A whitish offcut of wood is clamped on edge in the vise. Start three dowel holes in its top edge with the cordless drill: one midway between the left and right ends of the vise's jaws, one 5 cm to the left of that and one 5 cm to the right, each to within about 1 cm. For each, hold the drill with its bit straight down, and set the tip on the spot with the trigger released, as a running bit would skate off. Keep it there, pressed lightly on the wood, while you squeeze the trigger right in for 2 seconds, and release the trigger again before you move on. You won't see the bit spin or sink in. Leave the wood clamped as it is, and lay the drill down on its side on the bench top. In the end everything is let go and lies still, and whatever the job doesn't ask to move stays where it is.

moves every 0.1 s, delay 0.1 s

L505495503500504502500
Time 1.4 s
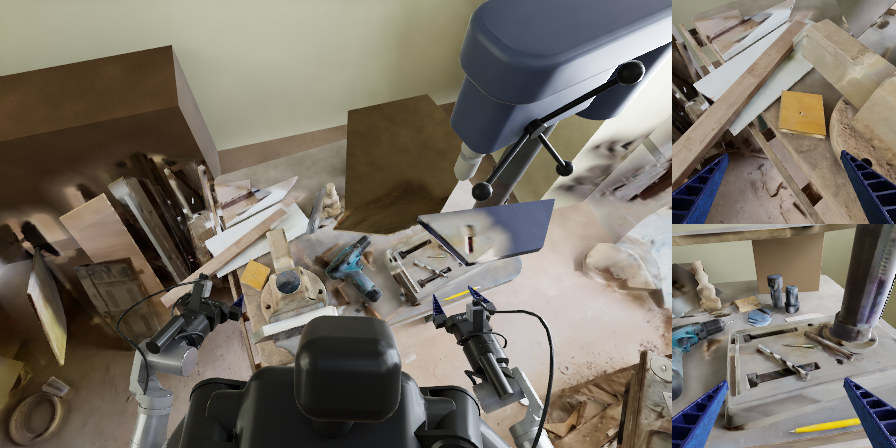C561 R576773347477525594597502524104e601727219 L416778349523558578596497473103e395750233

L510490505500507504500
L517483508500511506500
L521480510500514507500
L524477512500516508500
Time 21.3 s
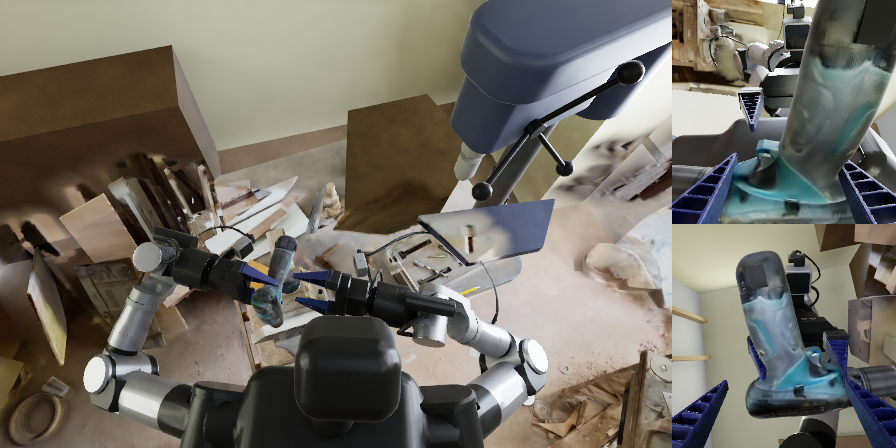C561 R473706326404500527496599485104e596741292 L466710323597500476504401515087e379730285

L500505503
L500504503500500501490
L500504501
L500504499
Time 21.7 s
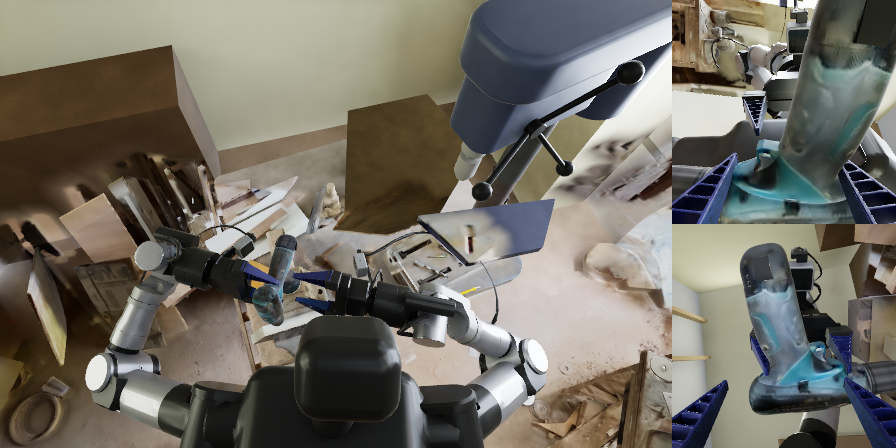C561 R473706326404500527496599485104e596741292 L466711324597500476504401514087e380730286

L500504499
L500505499
L500505499
L500505499
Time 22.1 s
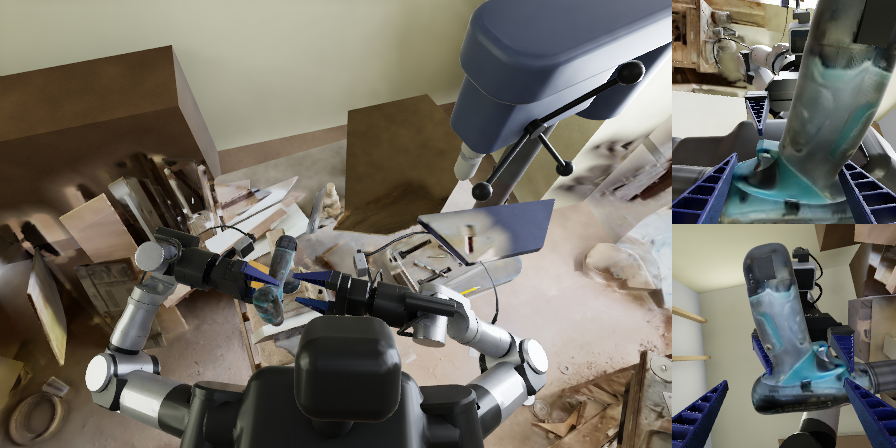C561 R473706326404500527496599485104e596741292 L466712324597501476504401514087e380731285

L500505498
L500505498
L500504498
L500504499
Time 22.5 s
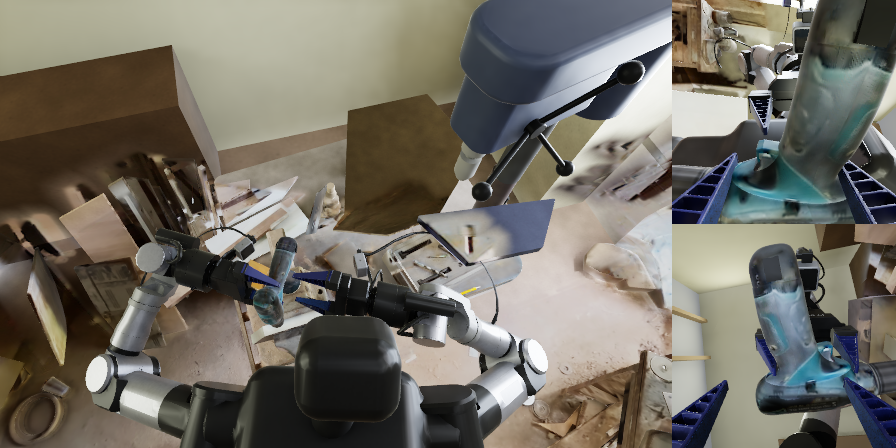C561 R473706326404500527496599485104e596741292 L466713324597501476504401514087e380731285

L500504499
L500504498
L500505498
L500505498
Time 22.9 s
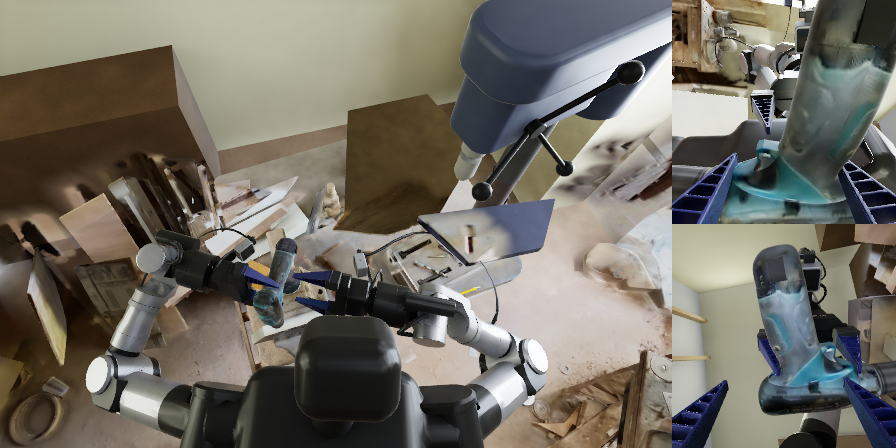C561 R473706326404500527496599485104e596741292 L466714323597501476504401514087e380731284

L500504499
L500500500
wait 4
R496505501500500500482 L500501499
R492510502500500500482 L500502499
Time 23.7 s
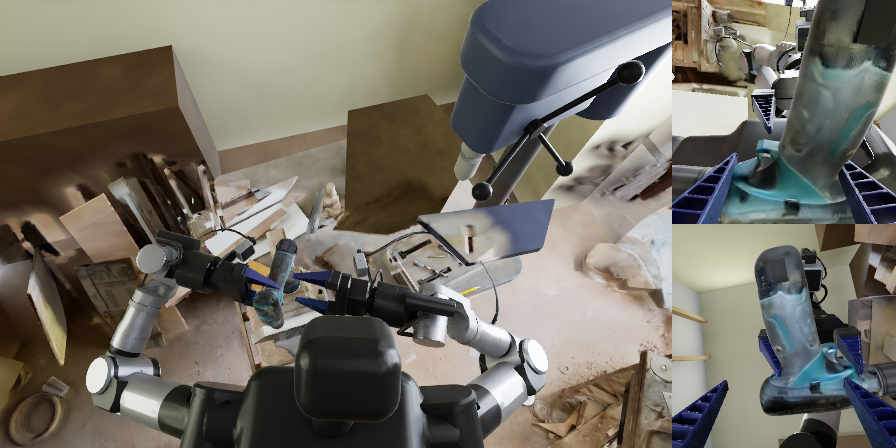C561 R473706326404500527496599485100e596741293 L466715323597501476504401514087e380732284

R486514504499500500490
R484514506
R487510504
R489506504
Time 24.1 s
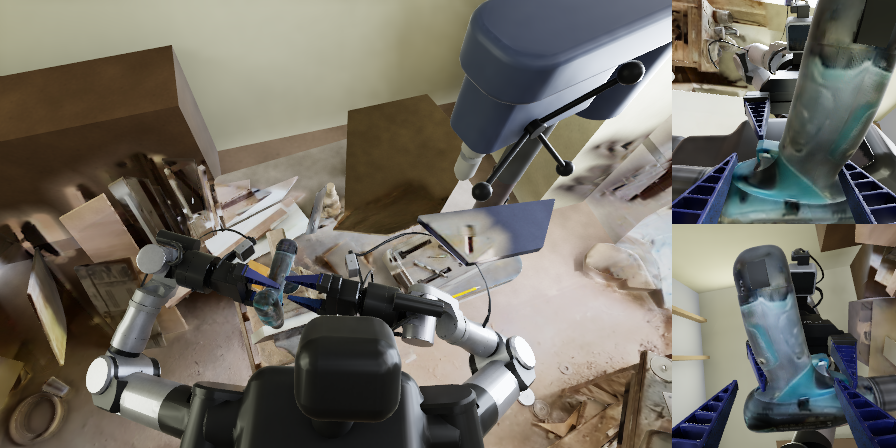C561 R468710327404500527496599486086e591745294 L466715323597501476504401514087e380732284

R489503504
R489502504
R491502503
R494502502
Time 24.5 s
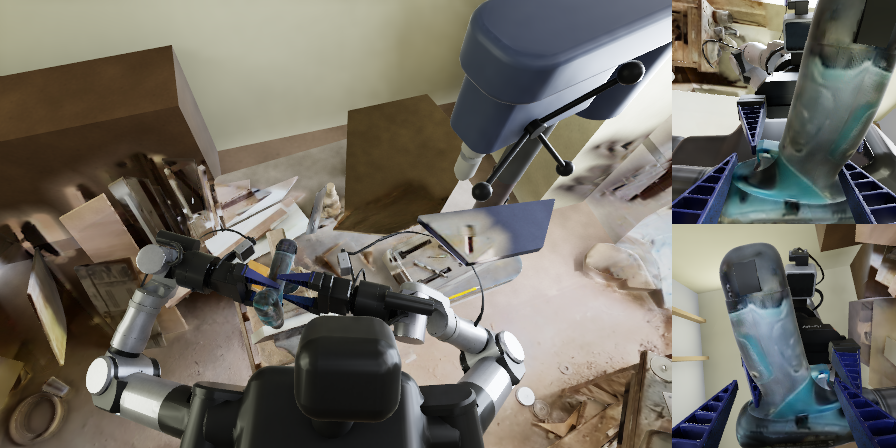C561 R464711328404500527496599486086e586747297 L466715323597501476504401514087e380732284

R495502502
R495502503
R495502502
R495502502
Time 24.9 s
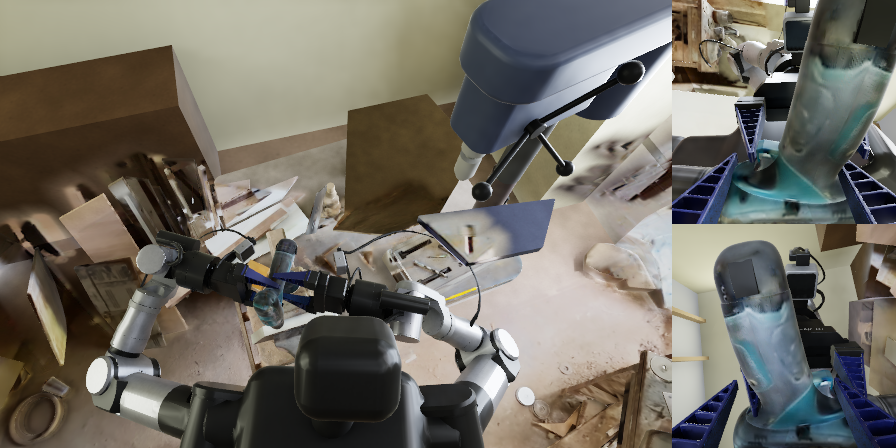C561 R462711329404500527496599486086e584748298 L466715323597501476504401514087e380732284

R495502502
R497502502
R499502501
R500502501
